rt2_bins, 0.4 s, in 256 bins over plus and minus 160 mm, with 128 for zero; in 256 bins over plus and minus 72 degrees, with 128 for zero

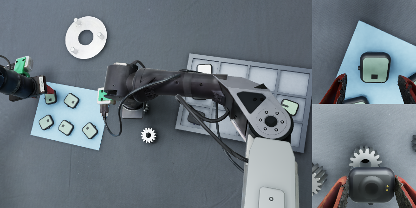R 429 -2 68, 1 13 -99, 100 -3 1, 43. L 463 298 46, 0 1 -100, 20 -98 -1, 53. Camera 298 -215 852, 15 21 -97, 0 -98 -21

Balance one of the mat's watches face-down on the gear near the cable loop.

0 126 130 110 128 128 128 165 128 128 112 128 128 128 115
